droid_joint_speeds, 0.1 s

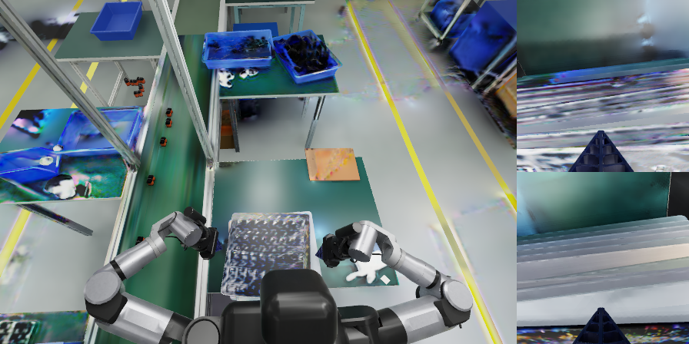R joints -29 -83 16 -135 -94 78 63, 260 -196 195, 3 26 -96, -99 13 0, 0. L joints 92 128 95 -118 114 62 -33, 306 213 194, -4 -26 -96, 99 -14 0, 0. Camera 68 48 1243, 50 -1 -87, -4 -100 -1

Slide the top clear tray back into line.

[-0.35, 0.29, 0.27, -0.03, 0.18, 0.15, 0.28, 1.00, -0.06, 0.15, 0.00, -0.13, -0.11, -0.07, -0.29, 1.00]
